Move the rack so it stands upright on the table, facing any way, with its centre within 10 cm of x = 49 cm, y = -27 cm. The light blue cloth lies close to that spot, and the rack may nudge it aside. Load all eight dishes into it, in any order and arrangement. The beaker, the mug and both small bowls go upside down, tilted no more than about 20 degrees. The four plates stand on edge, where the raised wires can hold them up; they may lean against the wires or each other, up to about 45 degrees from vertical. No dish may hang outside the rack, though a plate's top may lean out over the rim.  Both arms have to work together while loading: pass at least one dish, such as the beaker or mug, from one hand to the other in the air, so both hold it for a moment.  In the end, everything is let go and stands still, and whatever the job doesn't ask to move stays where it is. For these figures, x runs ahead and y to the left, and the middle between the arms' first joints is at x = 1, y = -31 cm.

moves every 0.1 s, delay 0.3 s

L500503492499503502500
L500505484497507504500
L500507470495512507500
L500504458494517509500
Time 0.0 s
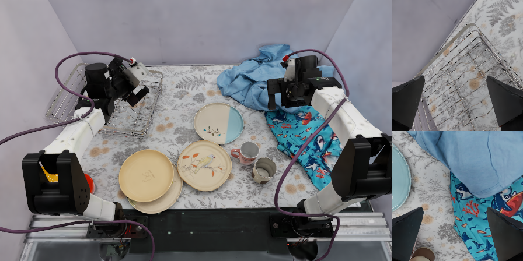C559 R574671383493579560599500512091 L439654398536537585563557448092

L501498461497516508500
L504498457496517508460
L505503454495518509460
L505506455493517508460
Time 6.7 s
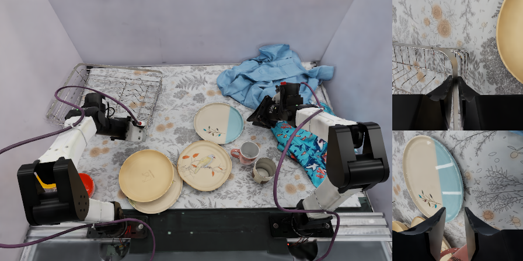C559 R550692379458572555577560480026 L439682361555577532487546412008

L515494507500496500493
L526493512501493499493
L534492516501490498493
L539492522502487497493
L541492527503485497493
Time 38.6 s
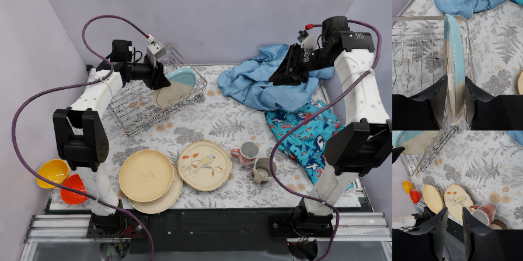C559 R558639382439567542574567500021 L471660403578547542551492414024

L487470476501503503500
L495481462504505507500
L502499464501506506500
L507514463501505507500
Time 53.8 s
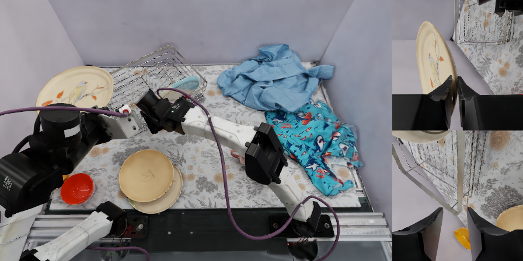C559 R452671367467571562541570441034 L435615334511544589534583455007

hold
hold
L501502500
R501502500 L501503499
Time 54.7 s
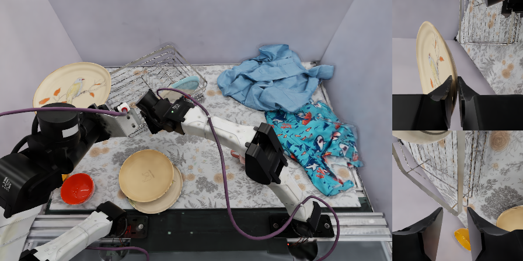C559 R452672367468571562541570441034 L435613335510542590535584458007

R499497500 L500503500
R499497500 L500503500
R498505507500499501500 L500503500
R497512512500498502500 L501503500
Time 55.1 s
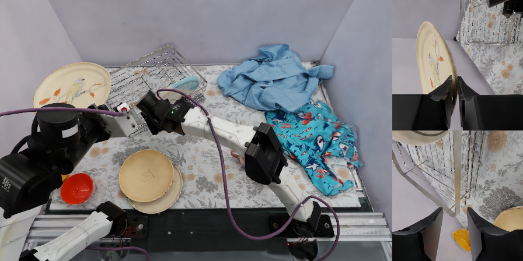C559 R453673367468572562541569441034 L435613335510542590535584458007

R496514513500498502500 L500503500
R494518514 L500503500
R494518516
R493516515
R492512514
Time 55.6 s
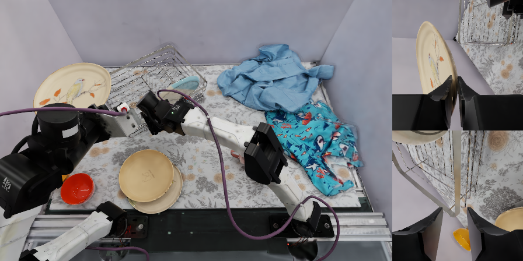C559 R452674368467571562541570441034 L435613335510542590535583458007

R492504512501498502500
R491497513502498503500
R491494513503498504500
R491496514503498503500
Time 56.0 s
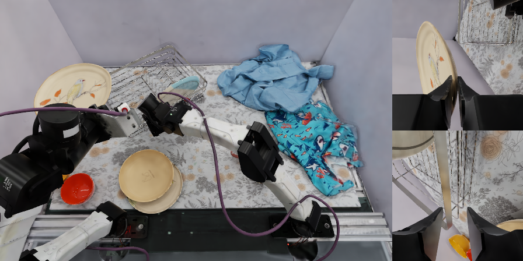C559 R451682370469574560543567439034 L435614335510542590535583457007

R491500514502498502500
R492500513502499502500
R494498510502499502500
R497496508
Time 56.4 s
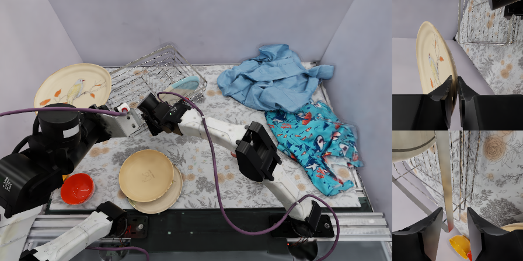C559 R450682371467573560542568440034 L435614335510542590535583457007

R497494508
R497494508502499502465
R497494508502499502465
R497495507501499502478
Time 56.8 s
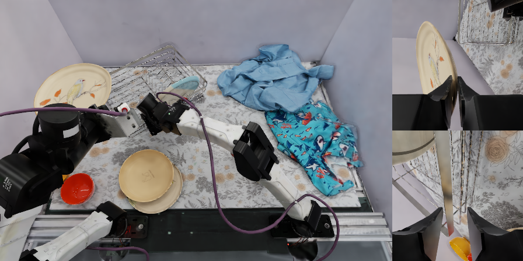C559 R449683372467573560542568440034 L435614335510542590535583457007

R499500504500500500490
R499500503500500501490
R500500503501500501490
R500500503
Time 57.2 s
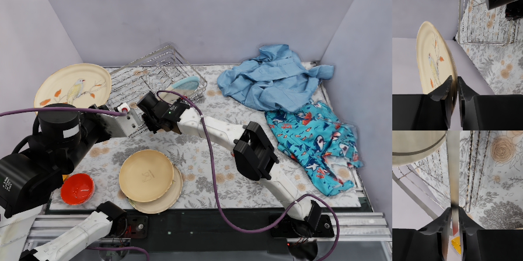C559 R449682373466572561542569442011 L435614335510542590535583457007

R500500503
R500500503
R500500503
R500500503
R500500502
hold
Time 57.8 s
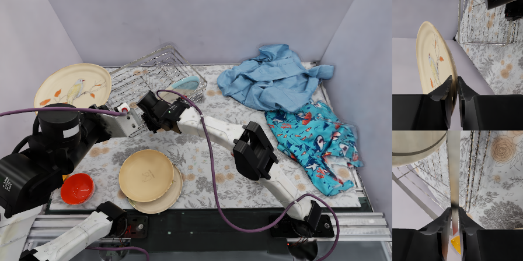C559 R448682373465572560542569442010 L435614335510542590535583457007

hold
R502500500
R502501500
R502500500
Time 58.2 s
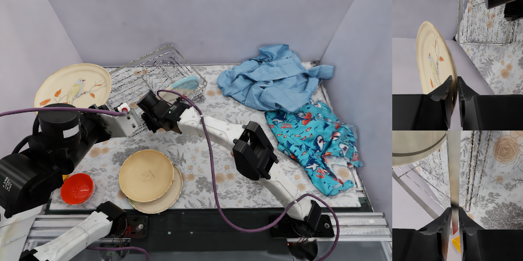C559 R448682374464571561541570442011 L435614335510542590535583457007

R503500499
R503500500
R511498499499499499490
R519496498500498498490
R531495497500495498490
R541495496499494497490
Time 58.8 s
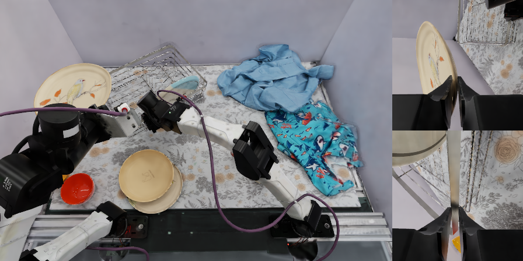C559 R448682374464570561541571442011 L435614335510542590535583457007

R549495495499493496490
R552495496499493496490
R553495494499493497490
R552496492499493497490
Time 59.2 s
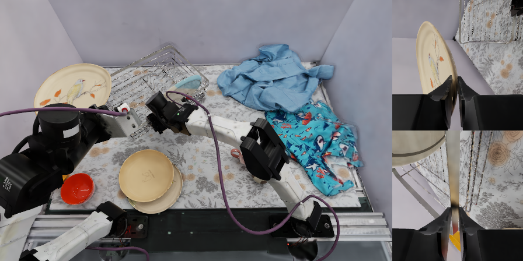C559 R454682372460570559543572445011 L435614335510542590535583457007

R551496490499493498490
R548496487499493498490
R547496485499494499490
R546496482499494499490
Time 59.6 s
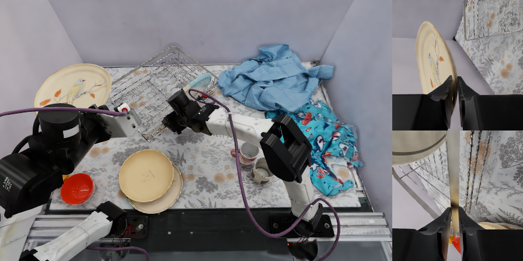C559 R471681370456570556549571450010 L435614335510542590535583457007

R545497480498494499490
R544497478498494499490
R542497476498495499490
R543497475497496499490
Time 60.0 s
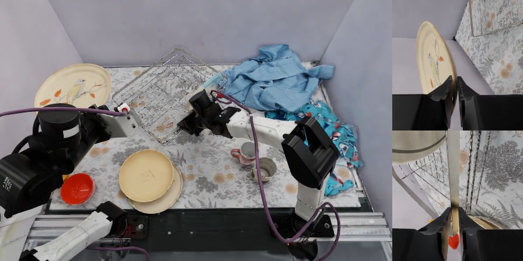C559 R483681367453570554553571454010 L435614335510542590535583457007

R544497475497498499490
R544497475496498500490
R540498475496499500490
R534498476496499500490
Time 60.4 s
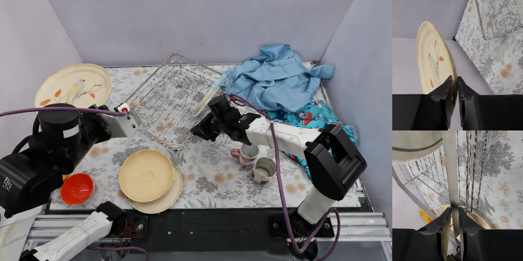C559 R497681359449570550557571459011 L435614335510542590535583457007

R527499477495500500490
R517499482494500501490
R513500482494500501490
R511501482493500501490
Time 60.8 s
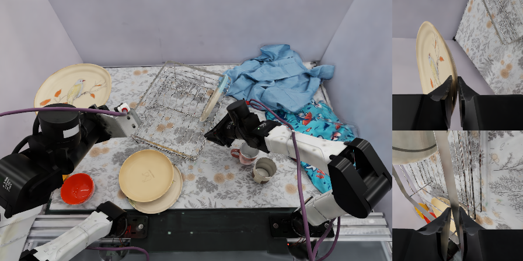C559 R508681354449569551559571462011 L435614335510542590535583457007

R512502481493500501490
R511503481493500501490
R510503482493500501490
R509504482492500501490
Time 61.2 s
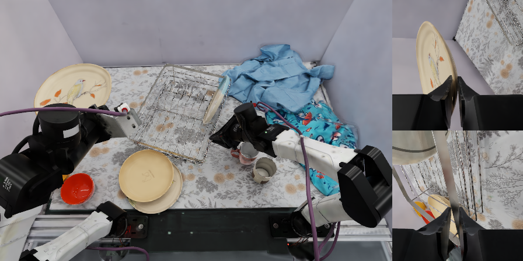C559 R511681352448569551559572463011 L435614335510542590535583457007

R509505482492500501490
R508505482492500501490
R506505484492500501490
R504505485492500501490
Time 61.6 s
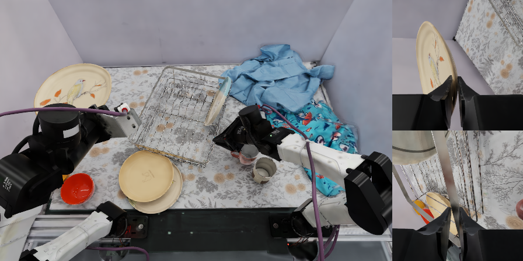C559 R514681350448568551559572464011 L435614335510542590535583457007

R502505487491499500490
R502505487492499500490
R502505487491499500490
R502505487492500500490
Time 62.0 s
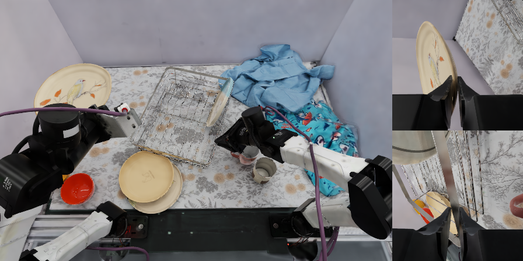C559 R515681349448568551559573464011 L435614335510542590535583457007

R502505488492500500490
R502505488492500500490
R501505489493500500490
R500505490493500500490
R499504492495500500490
R499504494496499500490
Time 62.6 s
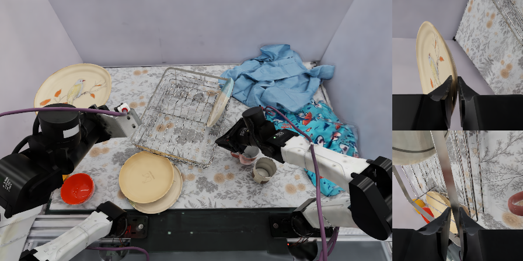C559 R516681349448569550558572462011 L435614335510542590535583457007

R499504495497499500490
R499504496
R499503496
R499503497
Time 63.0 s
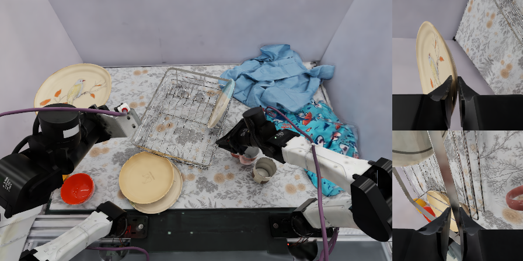C559 R516681348448570549557571459011 L435614335510542590535583457007

R499503497
R499503497
R499503498
R499503498
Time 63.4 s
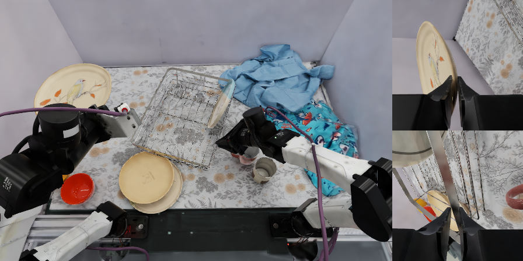C559 R516681347448570549557571459011 L435614335510542590535583457007

R500503499
R500503499
R500503499
R500503499
R500503500
R501503500
R500503500
R500503500
R500503500
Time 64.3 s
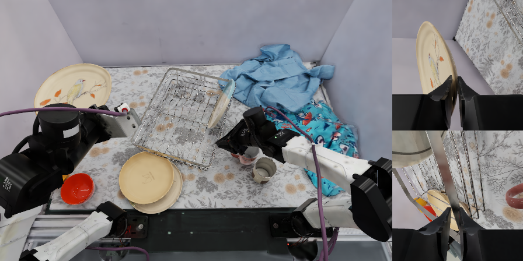C559 R516681347447570548557571458011 L435614335510542590535583457007

R508500509500496499490
R515497518501493498490
R519497524501491498490
R524498529504492497491
R527498533507496496491
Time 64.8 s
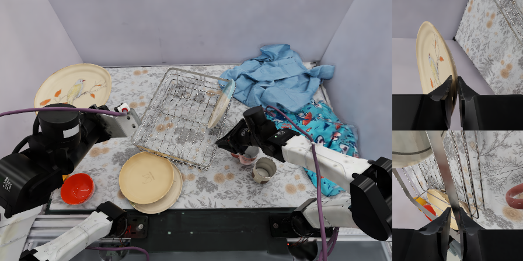C559 R516681347445570545557571459011 L435614335510542590535583457007

R525499532509500495492
R525501533510503493493
R525501535511505493493
R525502537512506492493
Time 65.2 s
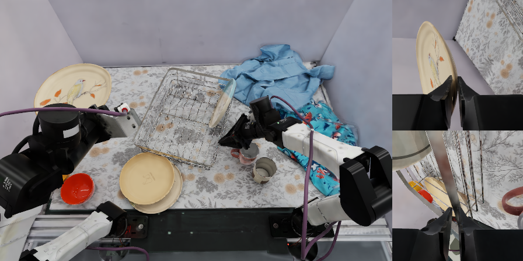C559 R518680349435570529560571463008 L435614335510542590535583457007

R526503539512507492493
R526504540513507491493
R527504542513508491494
R528505543514509490494
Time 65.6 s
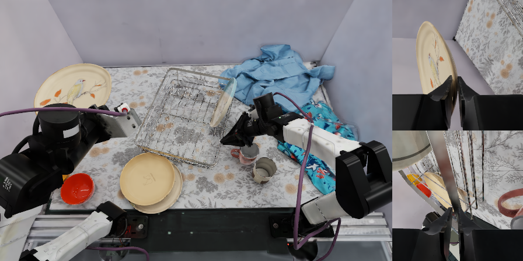C559 R520680349432569525560571465007 L435614335510542590535583457007

R528505544514510489494
R526505543515511489494
R525505542515512488494
R525505542516513488494
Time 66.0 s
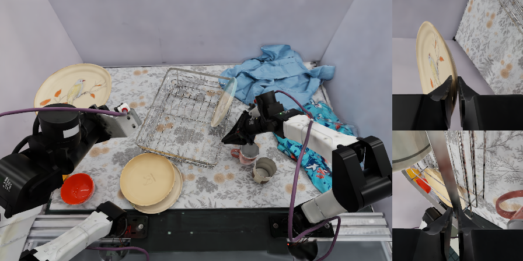C559 R520680350430568520560572466007 L435614335510542590535583457007

R525505542516513488494
R525505542516513488494
R525505542516513488494
R525505542516513488494
R525505542516513488494
R525505542516513488494
R525505542516513488494
R525505542516514488494
R525505542516513488494
R525505542516514488494
R500500500500500500494
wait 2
R502500504
R502500505502502498495
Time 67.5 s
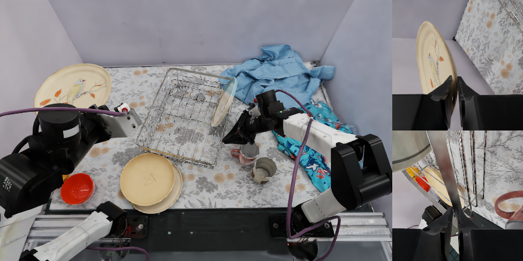C559 R521680350429568519560573467006 L435614335510542590535583457007

R502500505503502498495
R502500505503502498495
R502500505502502498495
R502500505502502498495
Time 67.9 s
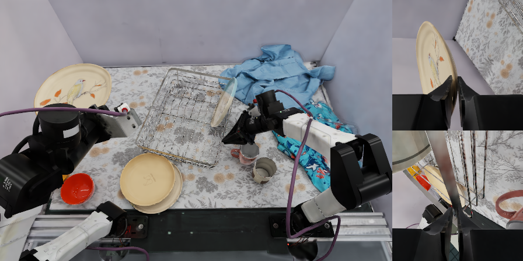C559 R520680349428567518560573467006 L435614335510542590535583457007

R502500505502502499519 L508500506498501496494
R502500504502501499519 L516501512497501492494
R502500504503501499517 L529501520496502486494
R499496507505500501500 L538499526496501481494
R498495507505500502500 L538493525498501479494
R503488505505500502500 L540486525500500475494
R508482504505500502500 L541483525501500473494
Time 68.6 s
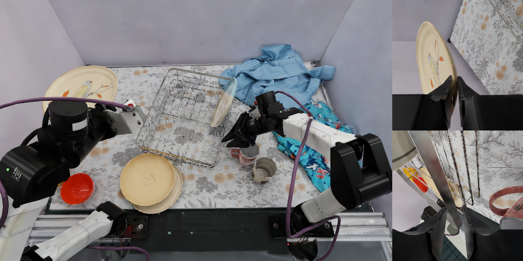C559 R522682348431570517562570464024 L440618339512549586538578451007

R511478502505500502500 L539480522502500473494
R517470500505499502500 L542480524502500473494
R518464496504498502500 L545481525501501472494
R516461495504497502500 L544480525500501473494
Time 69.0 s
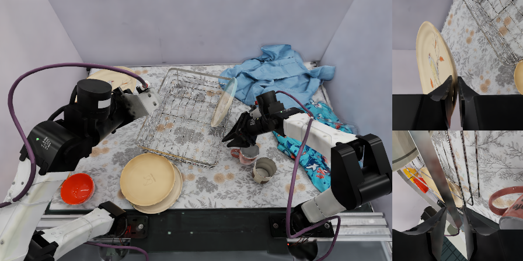C559 R524681349431570518561570463024 L450620347520552583550568446007

R509466496504496503500 L545480526500501472494
R502475495504495504500 L546479526500501471494
R498483495503495504500 L543478523501501472494
R496484497503496505500 L545478524501501471494
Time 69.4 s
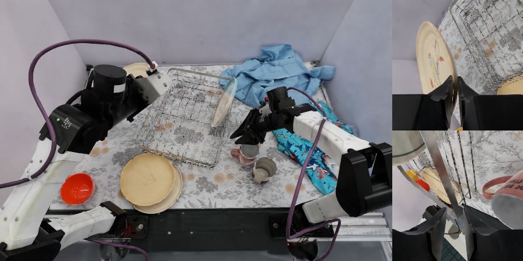C559 R530675349433572521562569462024 L461621355529551581561555443007

R496484499503496505500 L546477524501501470494
R496483500504497505500 L544476522501501472494
R496484501504497505500 L546477523501501471494
R497487502504498504500 L548477523500502469494
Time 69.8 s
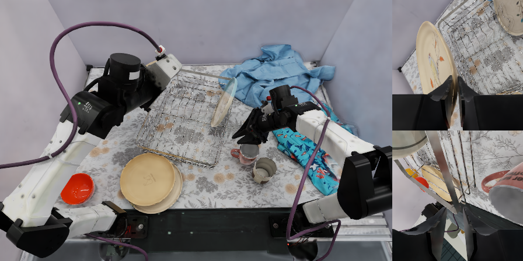C559 R530674348433572519563568463024 L470623362536550579569542441007

R498492501502499502500 L543475520501502471494
R499497501 L545477520501502470494
L546479521500502469494
L541479517501502471494
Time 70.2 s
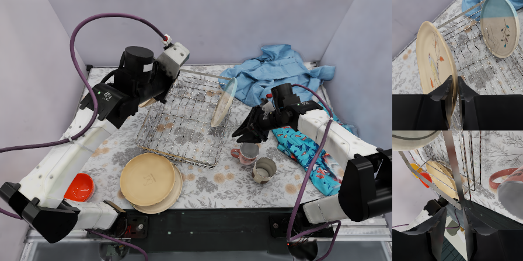C559 R529671348430569519561572466024 L481625369544546577576525441007

L544486517500503470494
R500502500 L545493516498503469494
R500502500 L539493512498503473494
R500502500 L541495512498504472494
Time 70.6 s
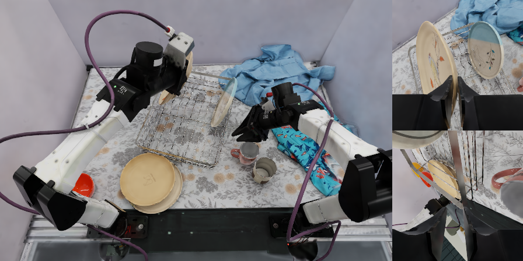C559 R529670348429568520560572467024 L490626376551539577581508442007

L538493510498504472494
L537489510500504472494
L530484506501504477494
L528482504501504479494
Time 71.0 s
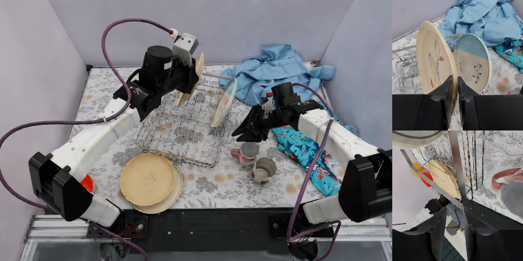C559 R529670348429568520560572467024 L500632381558532575581489442007

L525480502502504480494
L523481502502504480494
L522485501501504482494
L520487500501504484494
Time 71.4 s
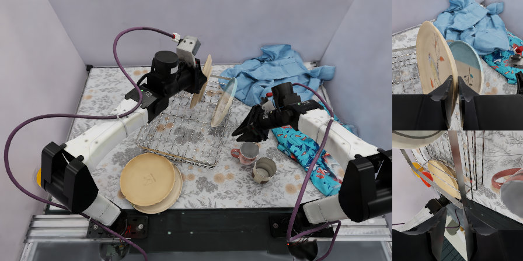C559 R529670348429568520560572467024 L505635384561527574579479443007

L519485499501504484494
L519483498501504485494
L519482498501504485494
L517482497502504486494
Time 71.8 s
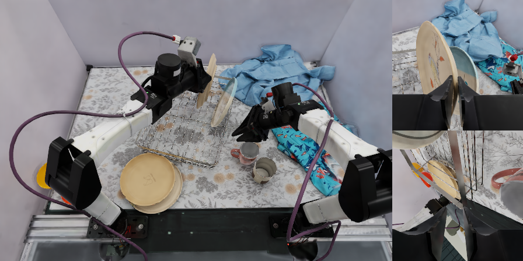C559 R529670348430568520561572467024 L508637386563523574577471443007

L515481496502504487494
L512481495502504489494
L511480495502504490494
L510480495502504490494
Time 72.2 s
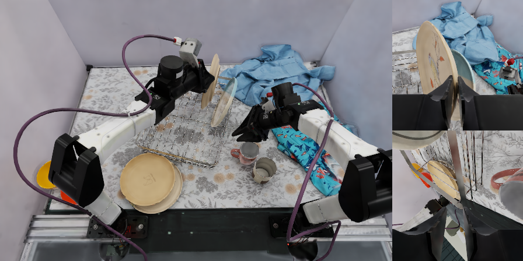C559 R529670348430568520561572467024 L511638387564520574576466444007

L510480495502504491494
L509482495502504492494
L507486496502503494494
L504489498502502496494
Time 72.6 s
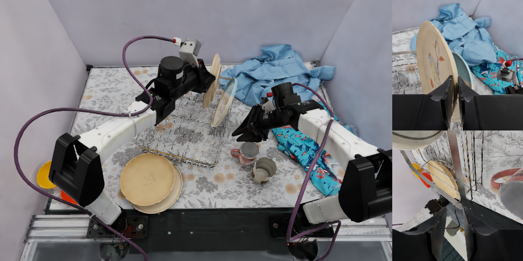C559 R529670348430568520561572467024 L512637387565517574574464443007

L501493499
L499497500
L498499501
L498500501
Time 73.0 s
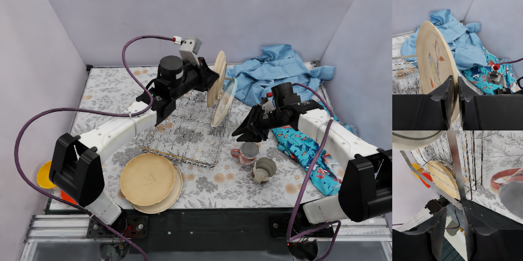C559 R529670348430568520561572467024 L514634386568513572570461441007

L498500501
L498500501
L498500501
L498500500
L498500500
L498500500
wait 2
L498503500499500501494
L498507500
L498510500497501501494
L498512500497501501494
L499513500496501500494
L498514501496502500494
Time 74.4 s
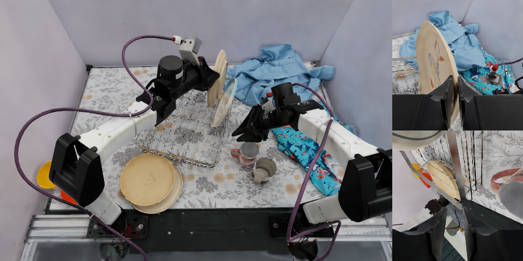C559 R529670348430568520561572466024 L514634385569512572570460440007

L499512501497502500494
L499509502
L500507502
L500506501
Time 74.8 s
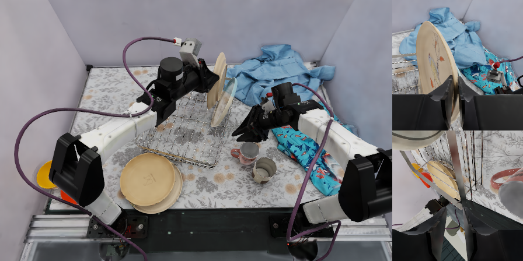C559 R529670348430568520561572466024 L514636385569514571570460440007

L500506501
L500507502
L500506502
L501505502
